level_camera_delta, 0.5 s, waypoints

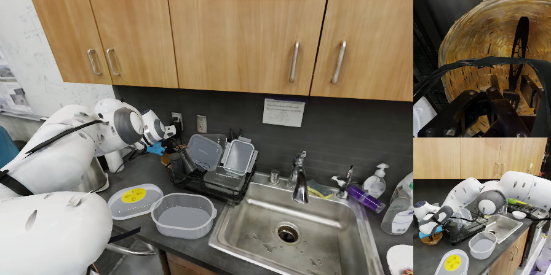R -211 655 986, 35 92 17, -76 17 63, 33. Camera 697, -3 47 88, 100 6 0

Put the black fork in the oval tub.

R497517506502500504500
